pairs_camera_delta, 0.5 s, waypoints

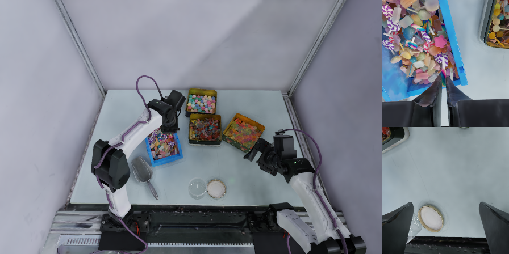R 273 147 887, -19 -4 98, 83 53 18, 84. L -92 20 943, -4 14 99, 100 -7 5, 4. Camera 951, 0 -56 -83

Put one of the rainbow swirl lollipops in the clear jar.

R: position x=+0 y=+0 z=+0 | L: position x=+104 y=+160 z=-84 rotation rx=-4.8 ry=+18.4 rz=+29.9 grip=-4
